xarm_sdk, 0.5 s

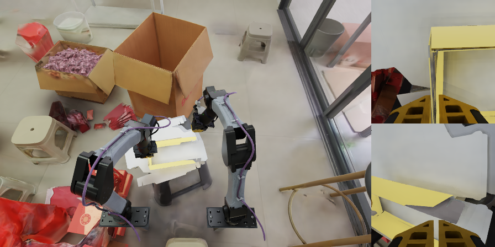R 372 -74 623, -10 49 -87, 13 -85 -50, 0. L 256 145 579, 0 0 -100, 17 -98 0, 3. Camera -113 -43 1435, 54 1 -84, 1 -100 -1
right.set_servo_cartesian([371.6, -74.4, 622.8, -149.9, 1.1, 9.6])
right.set_gripper_position(0)
left.set_servo_cartesian([255.6, 145.4, 578.6, -179.9, 0.2, 10.1])
left.set_gripper_position(29)

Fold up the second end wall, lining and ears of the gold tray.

right.set_servo_cartesian([370.4, -68.8, 584.3, -149.8, 0.6, 9.9])
left.set_servo_cartesian([255.5, 145.3, 578.6, -180.0, 0.2, 9.9])
left.set_gripper_position(0)
